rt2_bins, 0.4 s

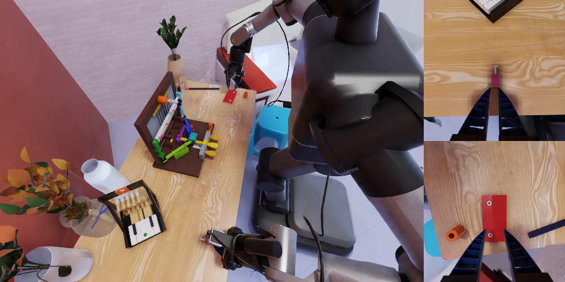R 305 -464 58, 3 26 -96, 99 -14 0, 35. L 217 405 53, 57 -3 -82, -5 -100 0, 14. Camera 220 458 796, 13 -55 -83, -97 -22 -1

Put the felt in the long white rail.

0 128 128 128 128 128 128 54 128 128 128 128 128 128 221
